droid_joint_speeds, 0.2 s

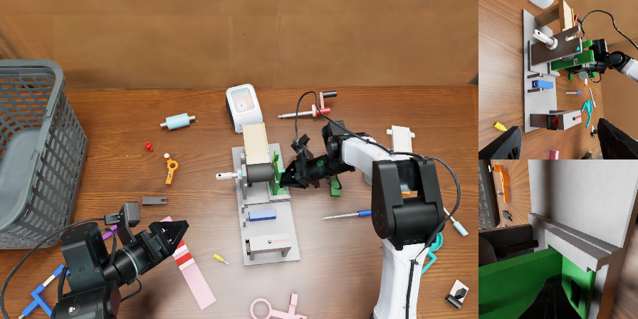R joints 5 131 86 -45 -58 -1, 401 -73 44, -6 84 -54, 4 -54 -84, 0. L joints 16 38 30 -37 51 -31, 219 169 203, 62 -64 -45, 4 -54 84, 60. Camera 20 36 866, 48 0 -88, -2 -100 -1

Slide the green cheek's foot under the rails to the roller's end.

[-0.04, 0.01, 0.05, -0.08, 0.00, -0.09, 1.00, 0.00, 0.00, 0.00, 0.00, 0.00, 0.00, 0.40]
